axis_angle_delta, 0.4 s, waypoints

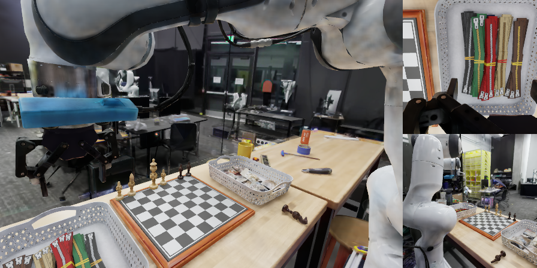R 448 438 243, 0 0 -100, 3 100 0, 84. Camera 58 498 443, 70 -67 -24, -68 -73 6

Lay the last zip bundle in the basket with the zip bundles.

done
